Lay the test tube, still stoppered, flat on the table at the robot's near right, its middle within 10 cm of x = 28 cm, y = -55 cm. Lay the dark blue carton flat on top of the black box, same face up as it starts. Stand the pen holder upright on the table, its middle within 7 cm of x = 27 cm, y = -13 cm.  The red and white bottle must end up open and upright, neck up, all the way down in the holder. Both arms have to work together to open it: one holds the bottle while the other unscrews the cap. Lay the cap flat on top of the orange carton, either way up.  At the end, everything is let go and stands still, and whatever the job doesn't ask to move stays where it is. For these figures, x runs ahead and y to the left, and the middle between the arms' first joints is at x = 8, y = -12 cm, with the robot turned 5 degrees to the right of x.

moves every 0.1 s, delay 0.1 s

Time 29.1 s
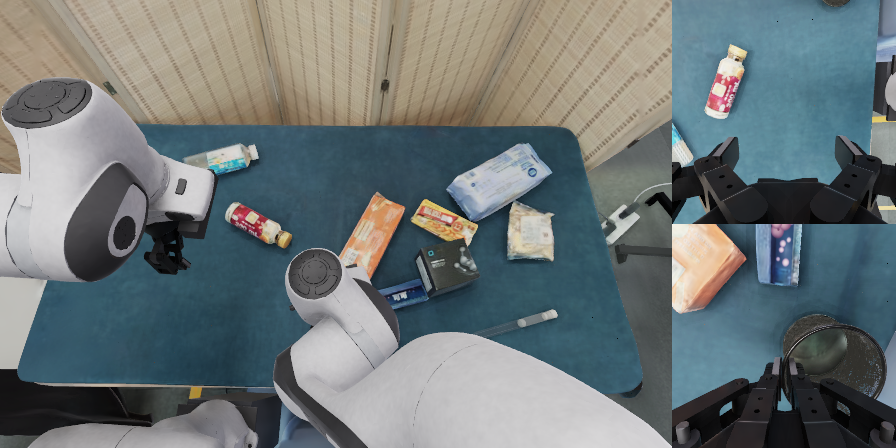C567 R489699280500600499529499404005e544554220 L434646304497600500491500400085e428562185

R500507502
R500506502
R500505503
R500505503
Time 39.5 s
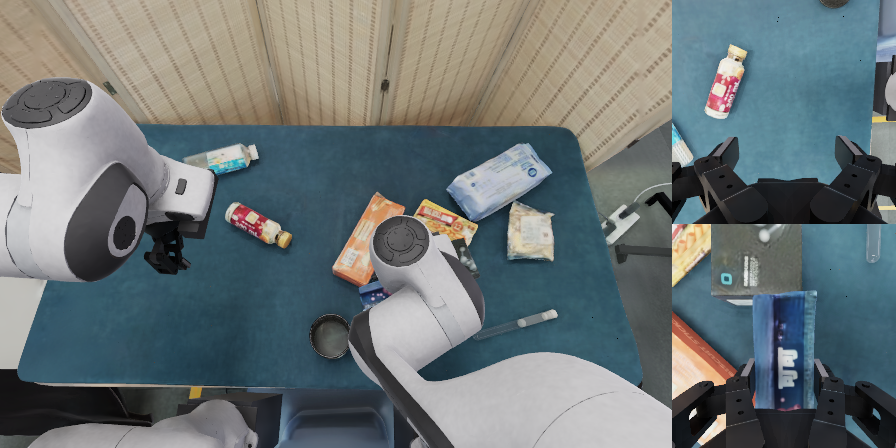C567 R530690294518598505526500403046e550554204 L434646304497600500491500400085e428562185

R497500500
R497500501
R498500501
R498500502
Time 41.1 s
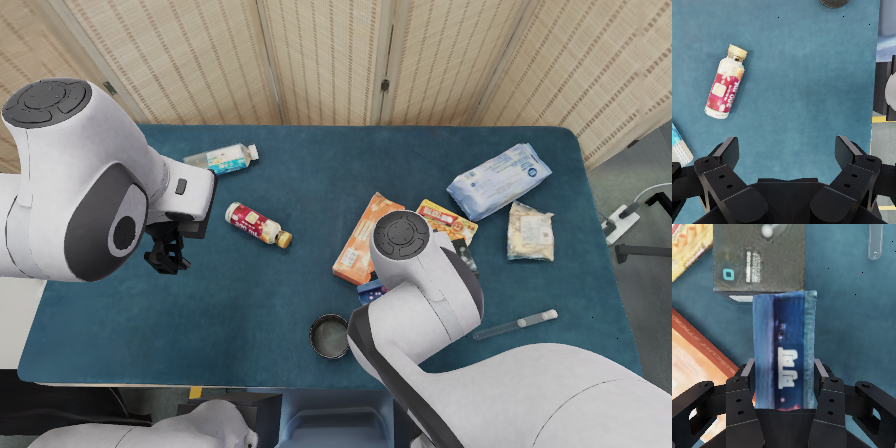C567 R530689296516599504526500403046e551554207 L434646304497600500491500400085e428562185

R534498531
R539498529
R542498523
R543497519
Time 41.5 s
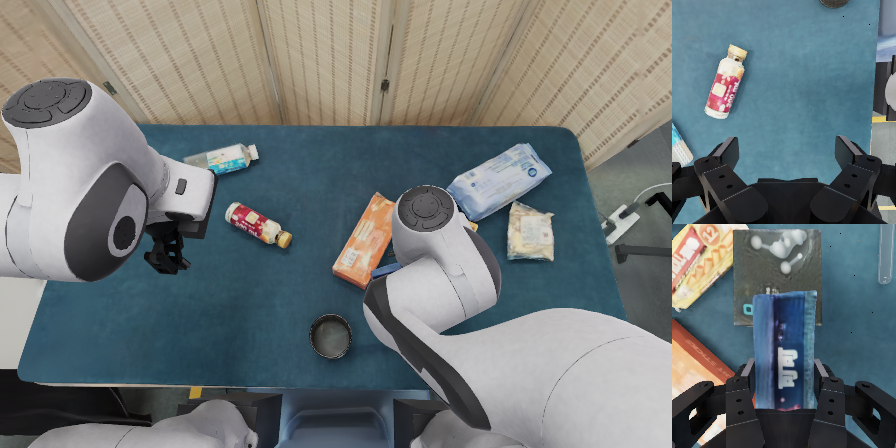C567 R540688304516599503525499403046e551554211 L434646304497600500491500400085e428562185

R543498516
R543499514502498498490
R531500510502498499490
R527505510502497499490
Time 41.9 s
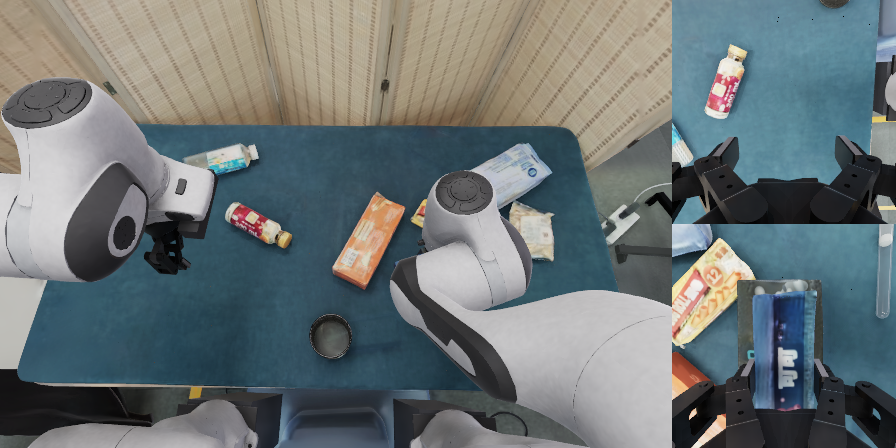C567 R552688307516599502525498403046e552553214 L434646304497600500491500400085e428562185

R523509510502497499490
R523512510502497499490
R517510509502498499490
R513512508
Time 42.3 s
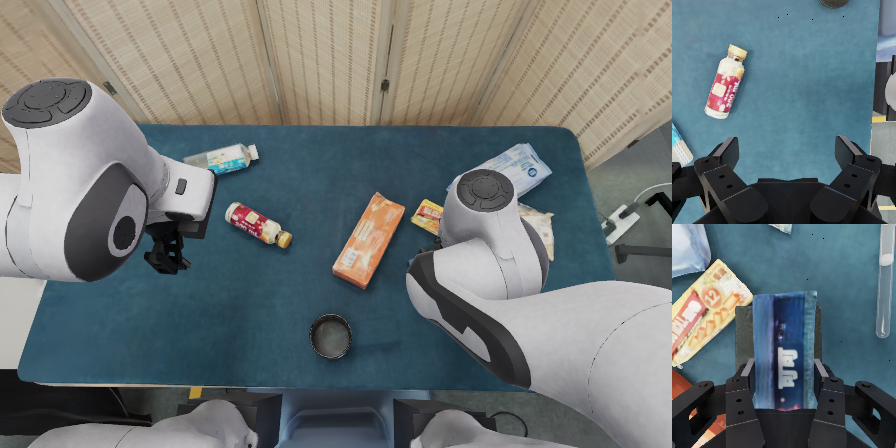C567 R558690308516599502525498403046e553553216 L434646304497600500491500400085e428562185

R508512507502498499490
R507512507502498499490
R506512506502498499490
R506511507503499499490
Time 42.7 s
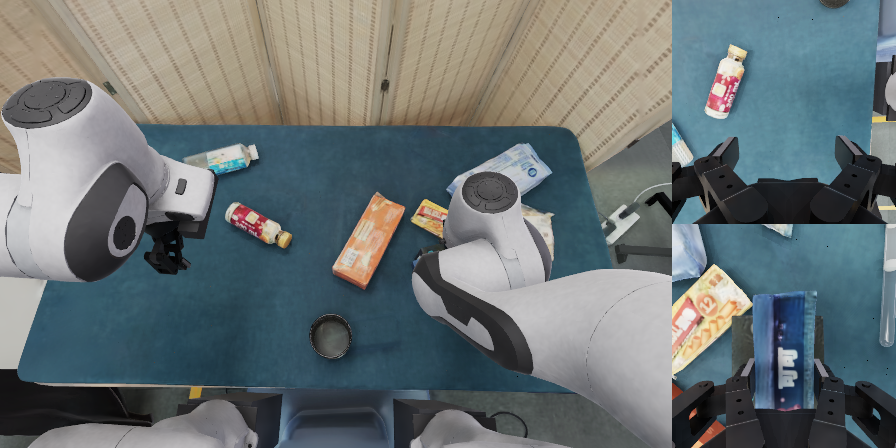C567 R560693309516599502526497404046e553553220 L434646304497600500491500400085e428562185

R506511507503499499490
R505511506
R504509506
R502506506
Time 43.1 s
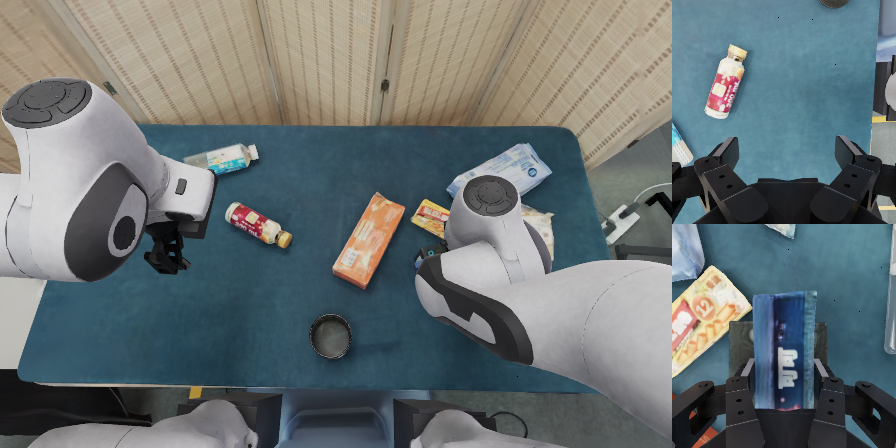C567 R561696309516599502527497404046e554554224 L434646304497600500491500400085e428562185

R501503506
R501501505503501499490
R501501505503501499490
R501501503
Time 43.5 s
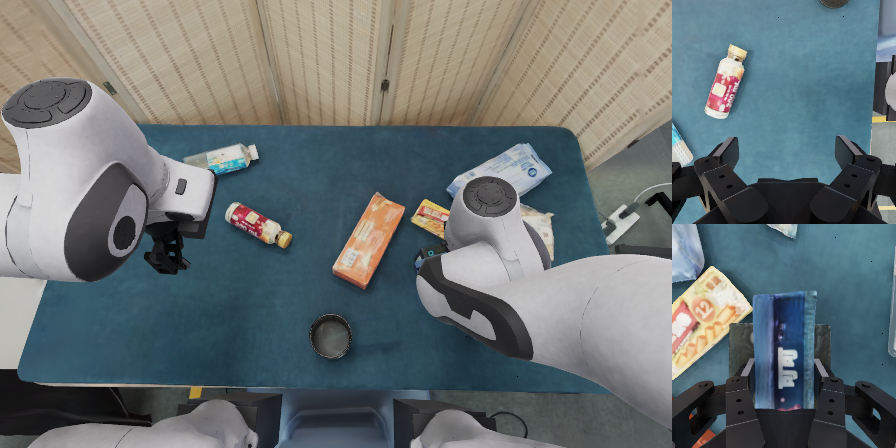C567 R562697310517599503527498404046e554554225 L434646304497600500491500400085e428562185

hold
hold
hold
hold
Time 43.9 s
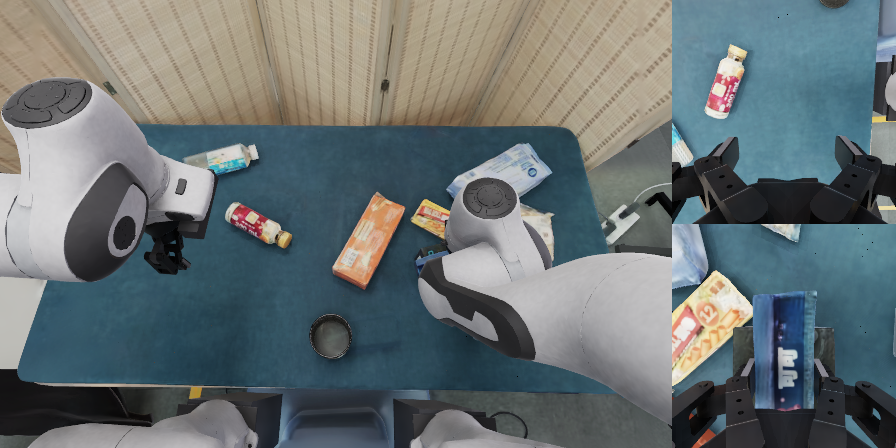C567 R562697311517598504526499404046e554554226 L434646304497600500491500400085e428562185

hold
hold
hold
hold
hold
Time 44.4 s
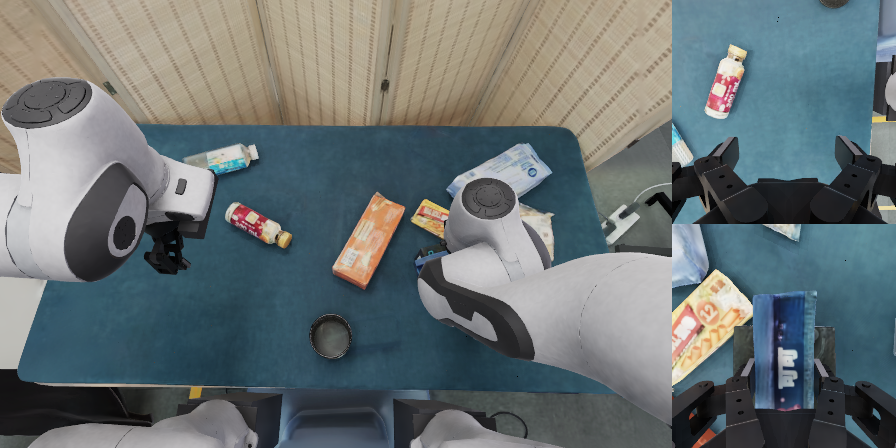C567 R562697311517598504527499404046e554554226 L434646304497600500491500400085e428562185

hold
R500499499500500500519 L502506503500501500500
R500499499500500500519 L504512507500503501500
R500490499500500500519 L508521513500505502500
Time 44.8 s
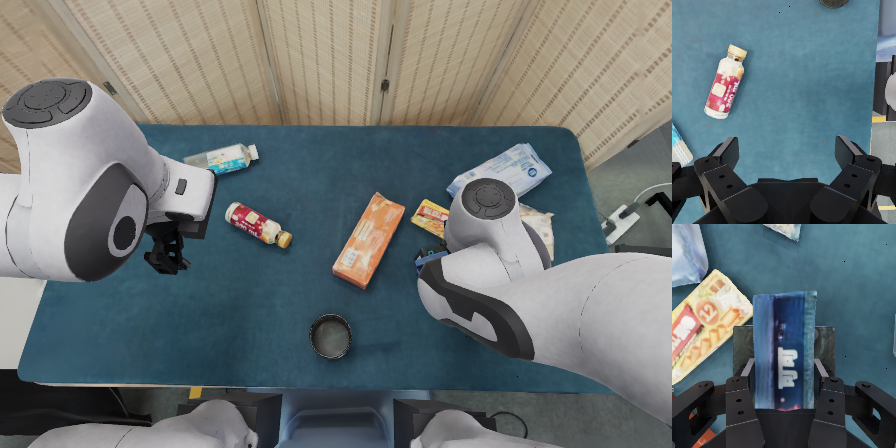C567 R562697311517598504527499404056e554554225 L434647304497600500491500400085e428561187

R500482499500500500512 L511529519501507503500
R498468498 L513533522501509503500
R496455496 L513534523501509503500
R494455496499500501500 L509528520501508503500
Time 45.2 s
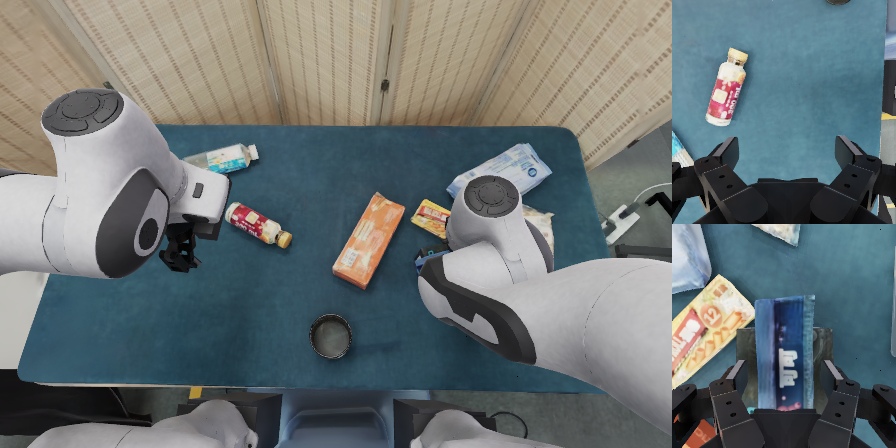C567 R563692311518598504525500403064e553554221 L438654307496600500486500401085e428559192

R483454492499503502500 L509527520501508503500
R474457487499506503500 L509527521501509503500
R474466487498505503500 L508522519501508503500
R467473483498508504500 L509526520501508503500
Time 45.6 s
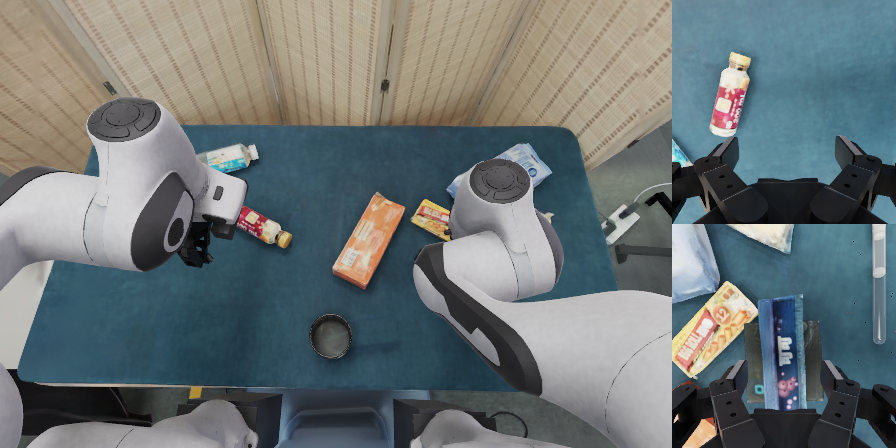C567 R559681309517598504520500402064e552554209 L440661311494600500480499402085e429557200

R461478481498511505500 L510528522502509504500
R455482478498514506500 L512532525502510504500
R452482476498515506500 L514535525502510504500
R451483475499515506500 L515537526501510503500
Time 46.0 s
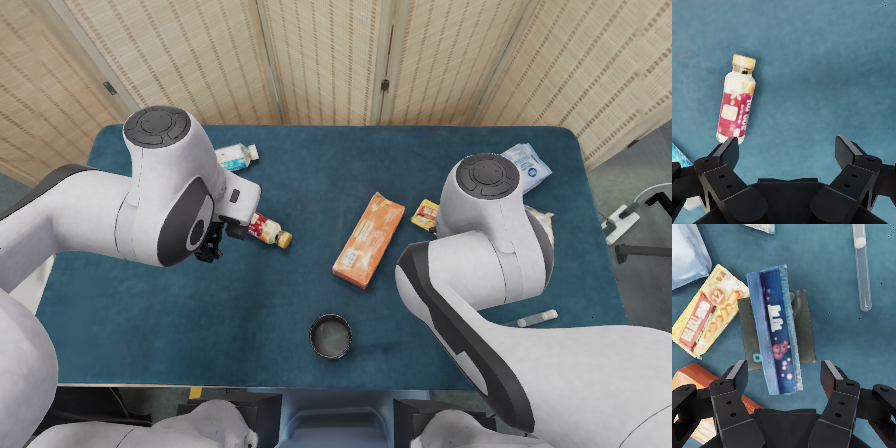C567 R549676305514599501508500400064e552555201 L442668316491600502474500404085e430555208

R452483474499515506500 L515537526501510503500
R452483473499515506500 L515536527501510503500
R453483472499516506500 L515535529502510503500
R453483472499516506500 L516535531502510503500
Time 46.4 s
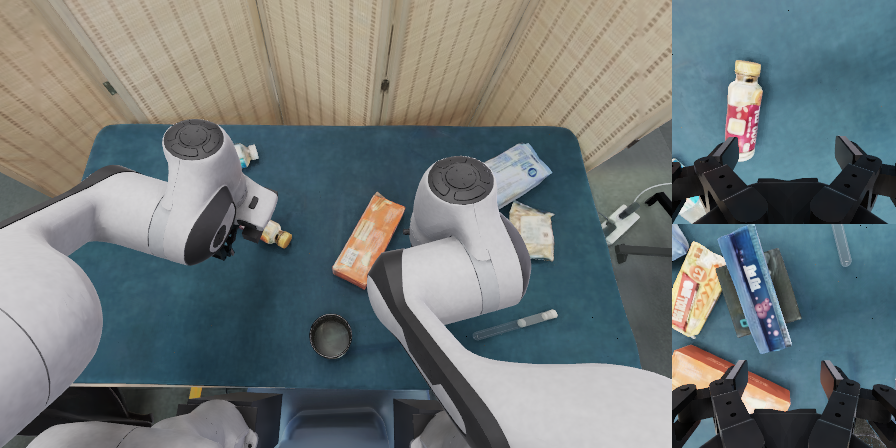C567 R536672299510600500492501400064e552557194 L445678320489599504465500406085e432554220

R453483472499516506500 L517535531502510503500
R455484473500514505500 L516534530502508503500
R459486475500512505500 L515531528501507502500
R464487478499510505500 L514527525501506501500
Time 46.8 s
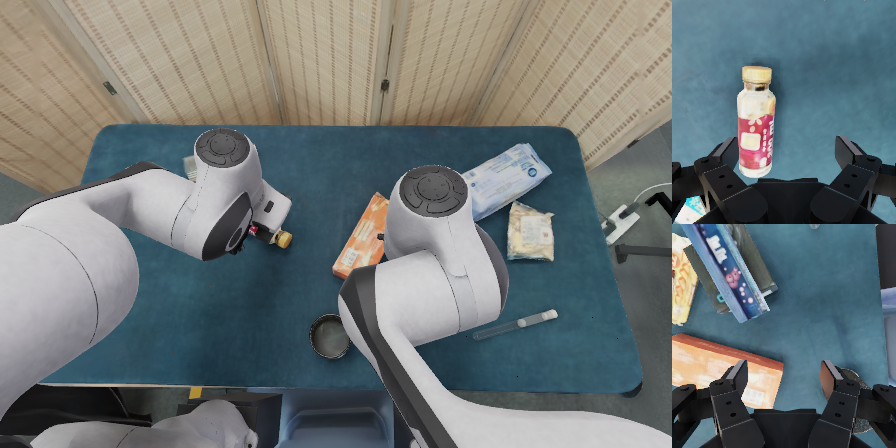C567 R524669294506600500476501403064e552558189 L449687326486599506457499410085e433554231

R475490482499507504500 L511519521501504501500
R479491484498506504500 L509516519502503501500
R480492485498505504500 L509513518502503501500
R480493485498505504500 L509512517503503500500
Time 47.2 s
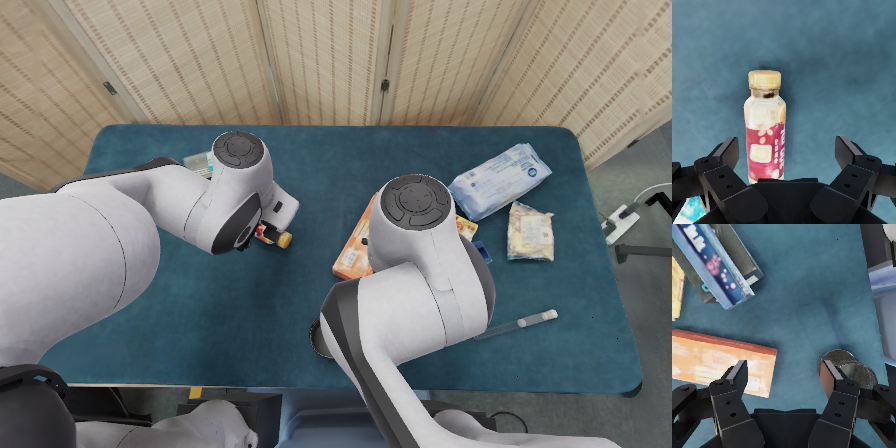C567 R519667291504600501469502405064e553560185 L450692329485599506454498411085e434555239

R480493486498504503500 L508511516502502500500
R481493486498503503500 L508511515
R481492487498502503500 L508511514502502500500
R481492487498502504500 L508511514502502500500
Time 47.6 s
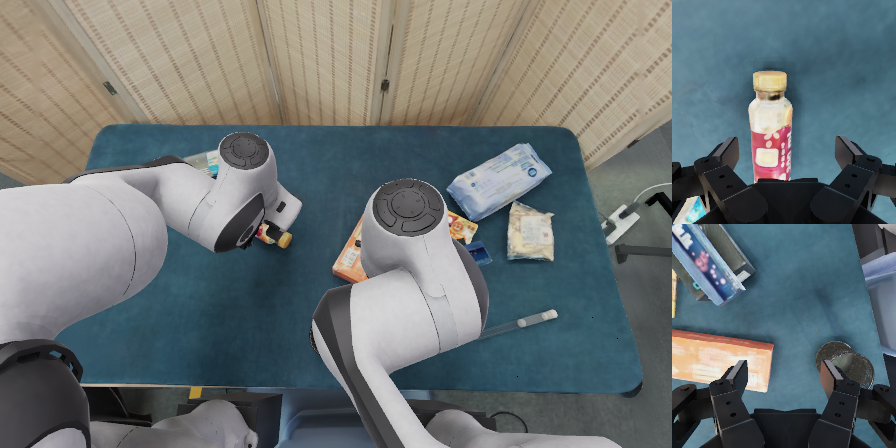C567 R516667289503600501465502406064e553560184 L451694330485599506452498412085e435556242

R481492487498502504500 L508511514502502500500
R484492488498502503500 L507509512
R487493489498501503500 L507506512
R489493490498500502500 L507504511
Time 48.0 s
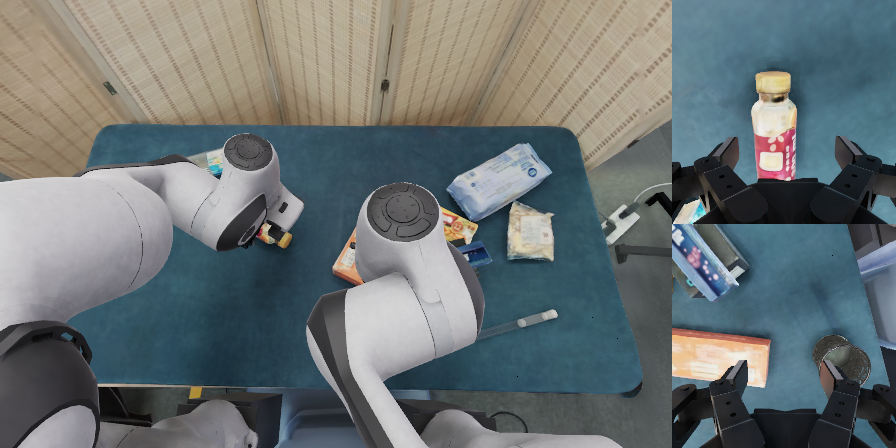C567 R514666288502600501462502408064e553561183 L451696331485599506451498413085e435557244

R489494491498499503500 L506503510
R489495491497499503500 L506503510
R490495491497499503500 L506503509
R491495493498499502500 L505504508
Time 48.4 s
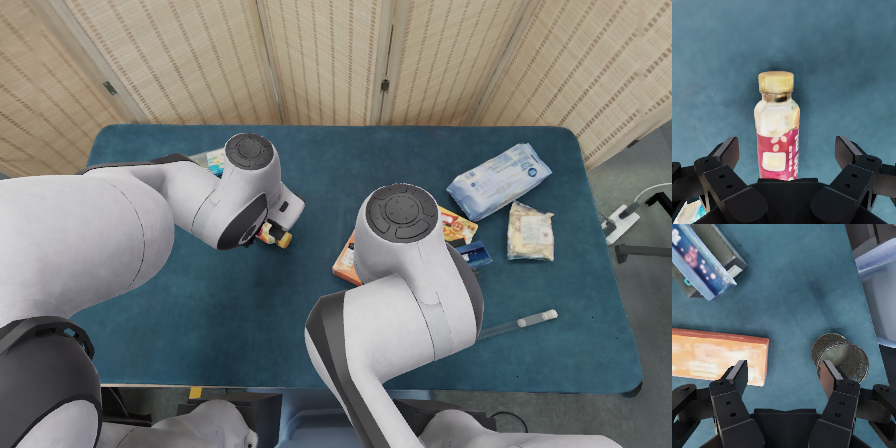C567 R513666287501600500462501408064e554561183 L452696332485599508451499413085e435557245

R494495496 L504503505
R497497498 L501502503
hold
hold
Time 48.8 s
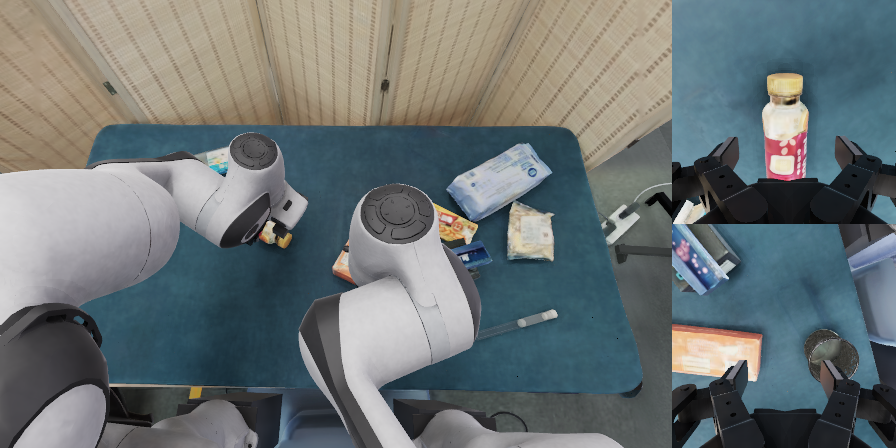C567 R511664286500600500463500407064e554561182 L453697334485599508450500413085e435558247

hold
L499499499
hold
hold
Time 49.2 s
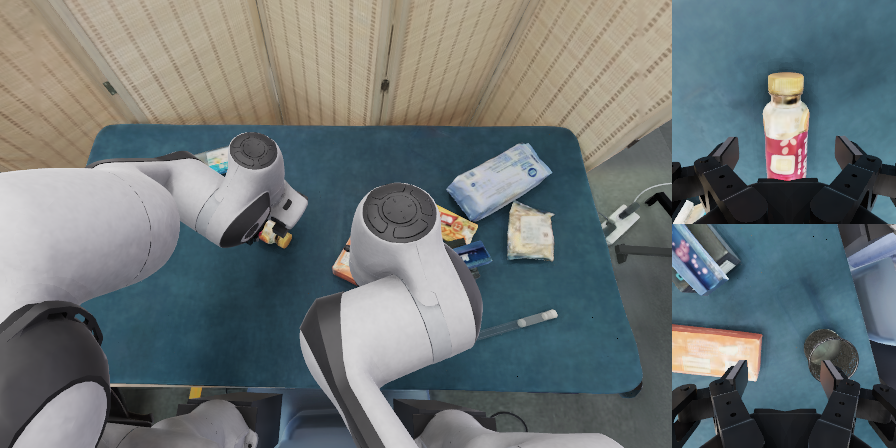C567 R511664286500600500462500407064e554561182 L453697334485599508450500413085e435558248

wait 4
L498509500
L496519501
L495529501
L495535501
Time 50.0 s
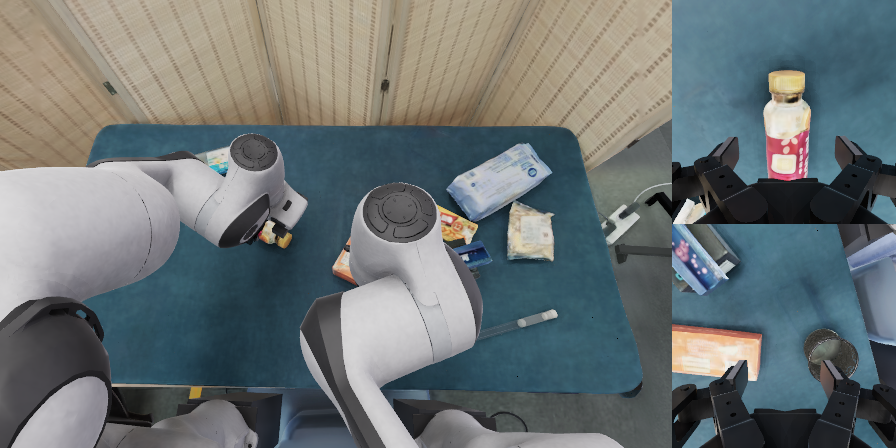C567 R511664286500600499462499407064e555561182 L453699335484598509450500413085e435559250

L495535501
L496527502
L496522503
L496517505
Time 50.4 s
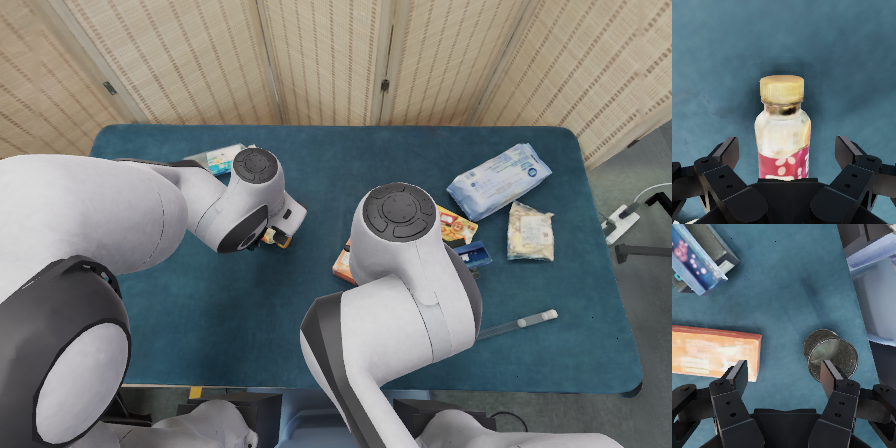C567 R511665286500600499462499407064e554561182 L452708334485599508450500413085e435561256

L496515507
L496514507
L497514507
L497514506
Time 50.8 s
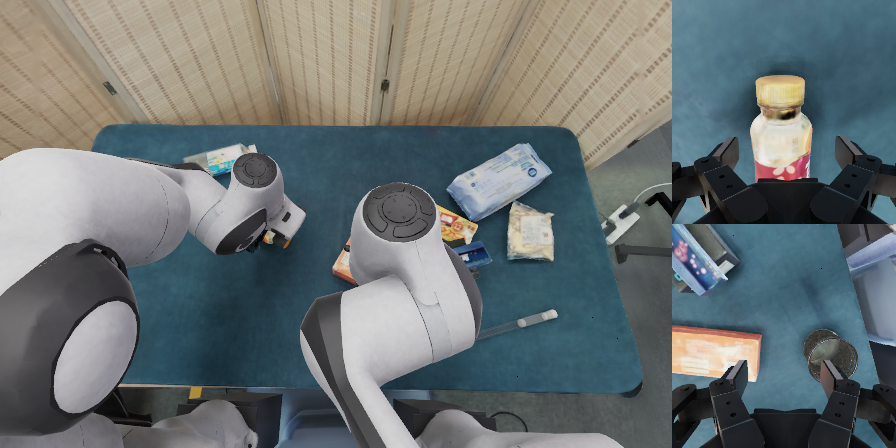C567 R511665286500600499462499407064e554561182 L451711334485599509450500413085e435563259

L498514506
L498513506
L499510505
L499507505
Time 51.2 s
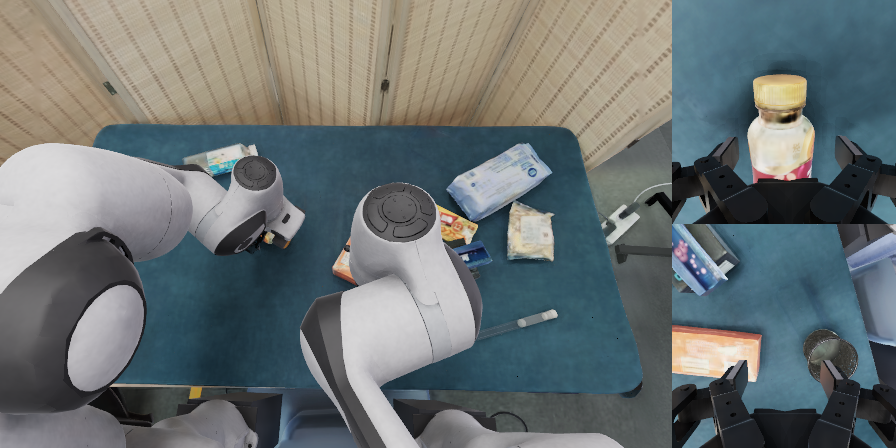C567 R511665286500600499462499407064e554561182 L451713334486599508450500413085e435564261

L499505505
L499504505
L499503505
L500503504
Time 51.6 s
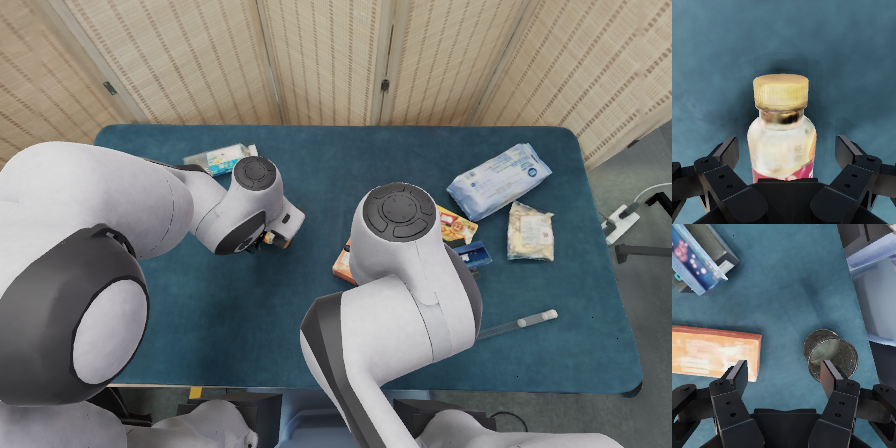C567 R511665286500600499462499407064e554561182 L450714335485599508450500413085e435564262

L500503503
L500502501
hold
hold
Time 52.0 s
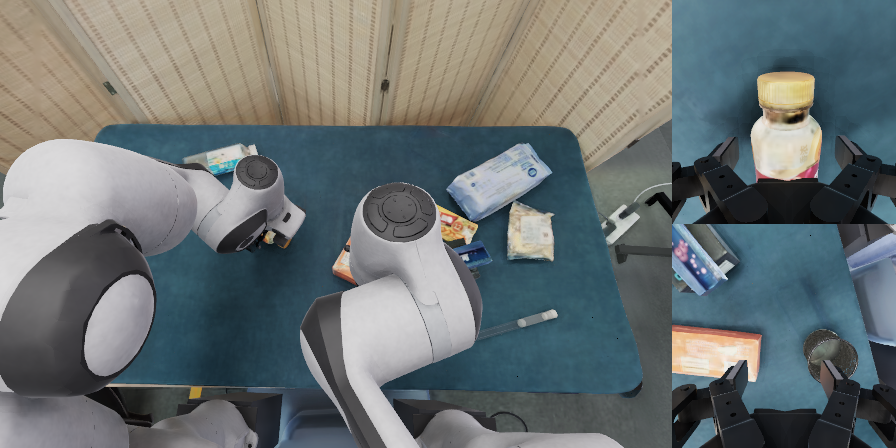C567 R511665286500600499463499407064e554561182 L450715336485599508450500413085e436565263

hold
hold
L500499500501500500460
L500498499501500500460
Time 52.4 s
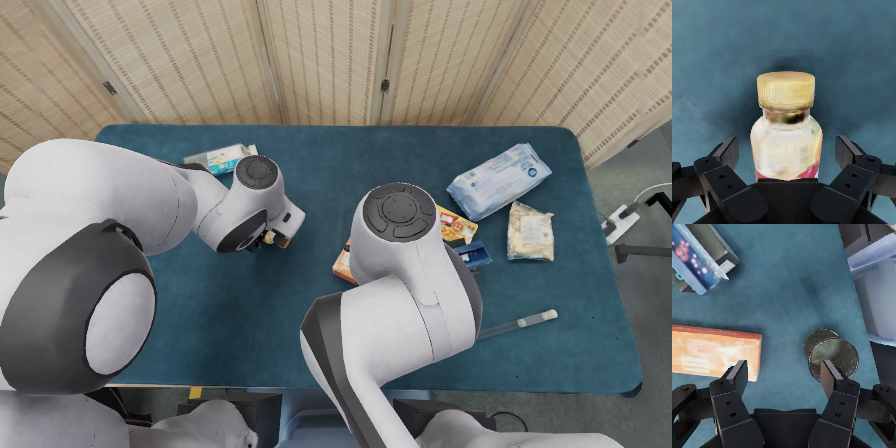C567 R511665286500600499463499407064e554561182 L450715336485598508450500413082e436565263

L500498499501500500460
L500498498500500500460
L500498498500500500460
L500498498500500500460
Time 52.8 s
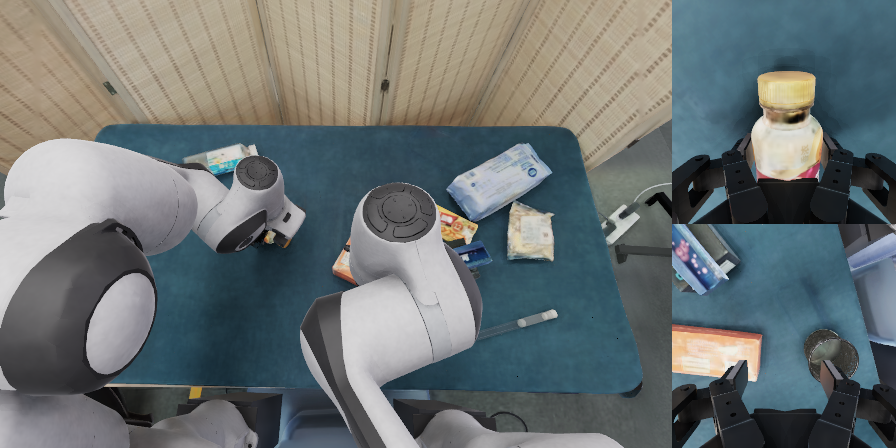C567 R511664286500600499463499407064e554561182 L450715336485598509450500413053e436565263

L501487496499500498460
L502475495497500496460
L504458492495500492460
L503442488493501490490
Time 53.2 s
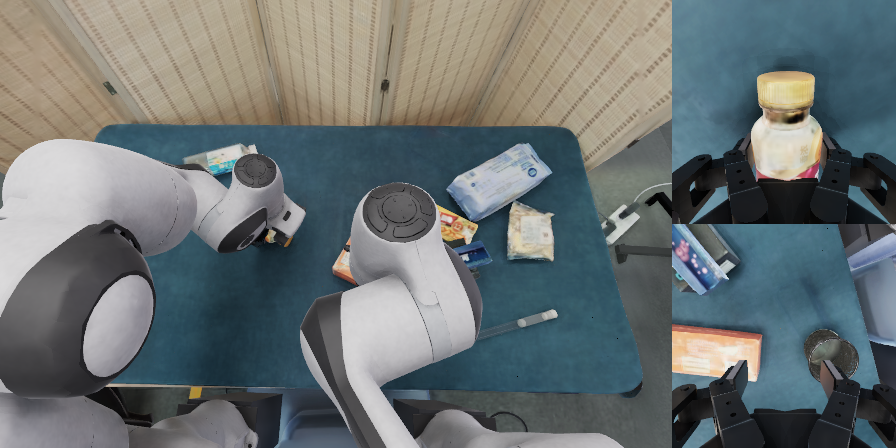C567 R511665286500600499463499407064e554561182 L452713336489599507452501412053e435563260

L501431485493502489490
L500425482493503489490
L500443482495503492490
L500462484496503495490
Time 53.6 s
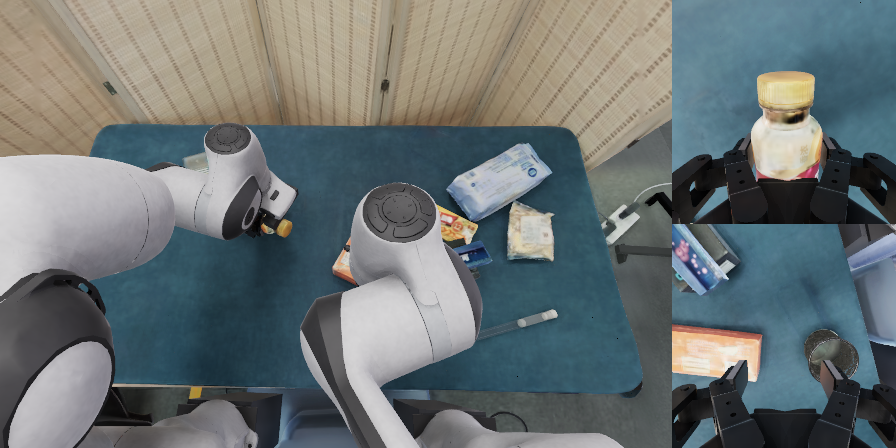C567 R511665286500600499463499407064e554561182 L453695336500600502452501412053e434558250

L500481485497502497490
L501492486497502498490
L501496488497502498490
L501495490498502498490
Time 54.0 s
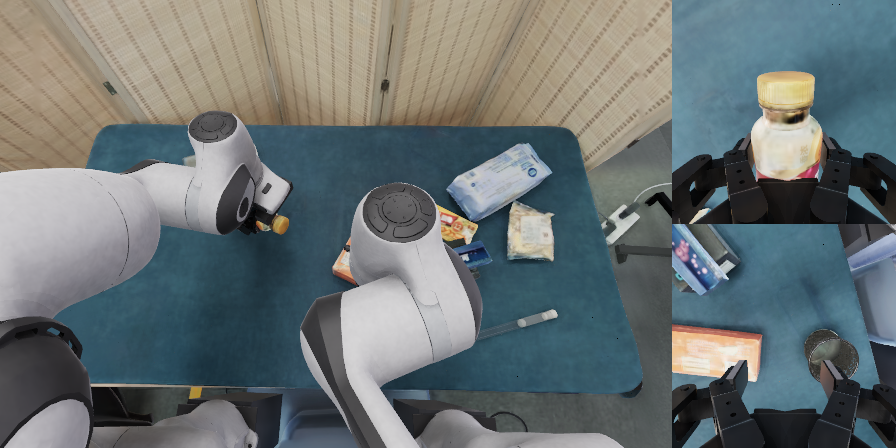C567 R511665286500600499463499407064e554561182 L453692334501600500451501413053e434556244

L501494493
L500493496
L500494498
L500496499
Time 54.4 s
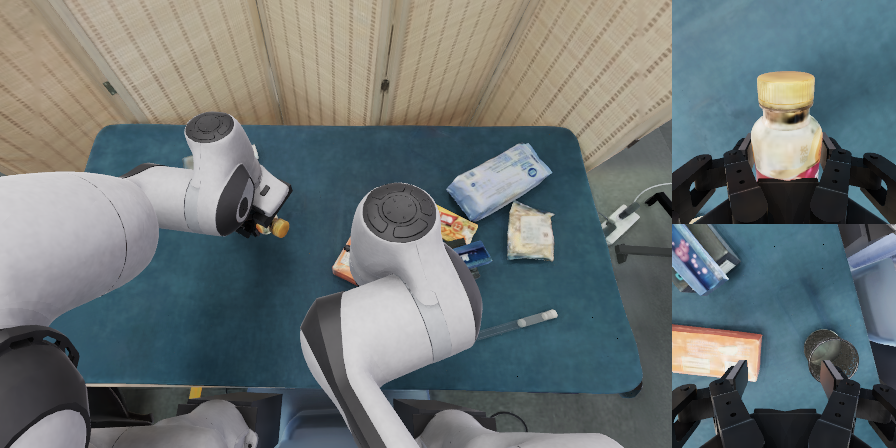C567 R511665286500600499463499407064e554561182 L453691332502600499450501413053e434556242

hold
hold
L500502500
L500502501
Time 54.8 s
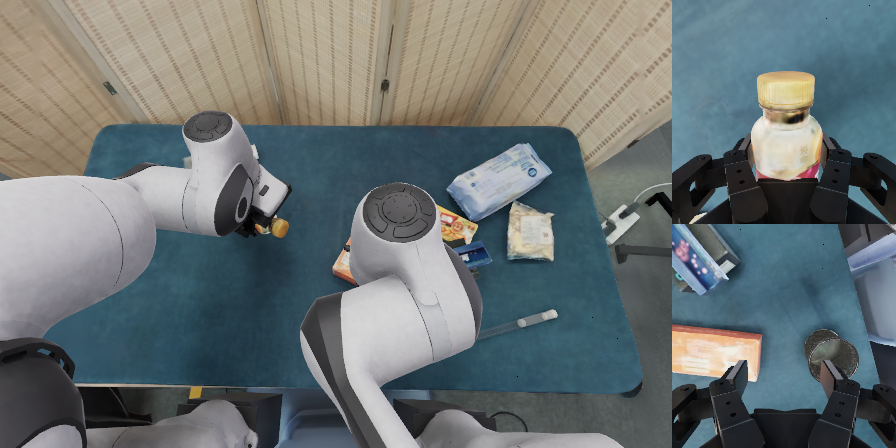C567 R511665286500600499463499407064e554561182 L453690332502600499450501413053e434556241

L500502501
L500502502
L500502502
L500502502
L500502502
L500502502
R499496500 L506499496497499496490
R498491500500501500500 L511496491495498492490
R497484500500503500500 L519491482491498486490
R495476501500504500500 L524485476489498481490
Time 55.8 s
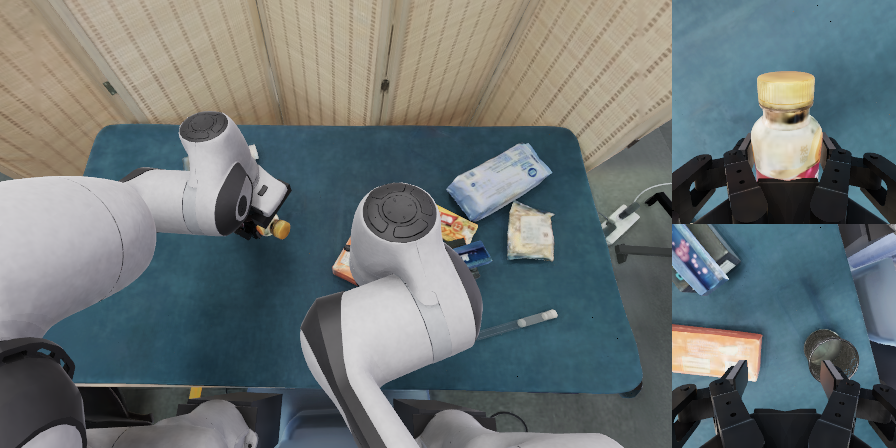C567 R511664286500600500463500407064e555561182 L455691329509599495452500412053e434556240

R494471500499505500500 L528480472488498478490
R493468499499506499500 L528476471488498477490
R493468498499507499500 L528474471489498477490
R493468498499508499500 L528474471489497476490
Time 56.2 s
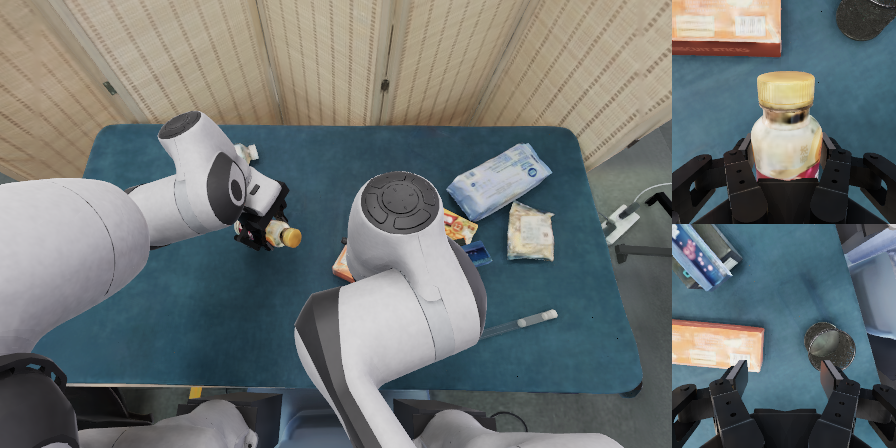C567 R509657287499600501460500408064e555562180 L464687320532593483455500411053e434555238

R492469498498509499500 L528475470489497476490
R492470499498510498500 L527476468489497475490
R490471500498512498500 L527477467489497475490
R488472500498513498500 L526478465489497475490
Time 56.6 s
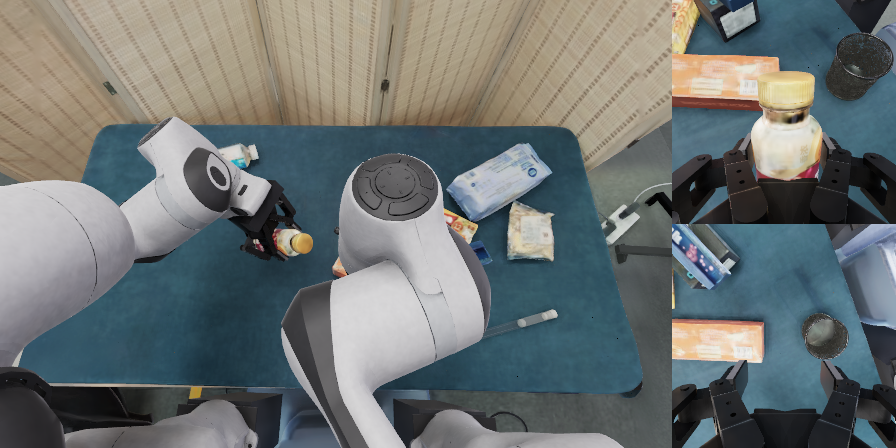C567 R506648287498600501452500412064e555563179 L475680311558577474458501409053e433555236

R486475500498515498500 L526479465489497475490
R483477500498516498500 L526478464489497475490
R481482500498517498500 L526478464489497475490
R479485500497517498500 L526478465489496475490
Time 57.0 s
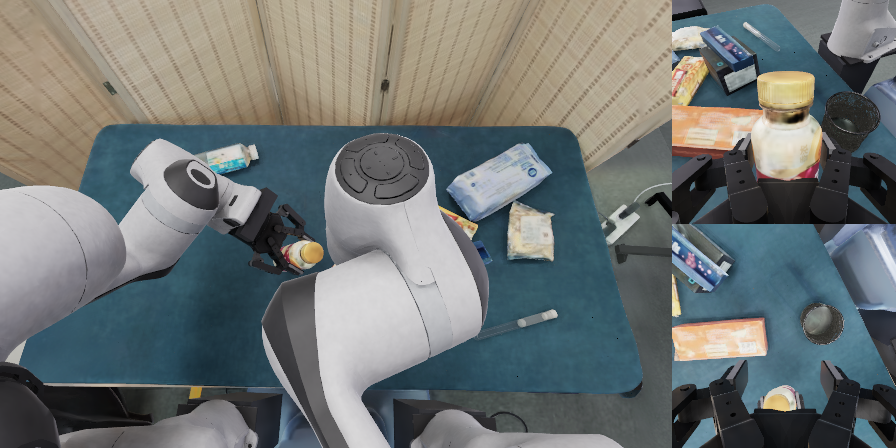C567 R503643288499600502442501418064e554563179 L482675303574559469461501408053e432555236

R478489500497516499500 L525480467489496476490
R478492500496515500500 L522482470490497478490
R480495500496513500500 L518486474492498481490
R485496499496510500500 L511491482494498487490
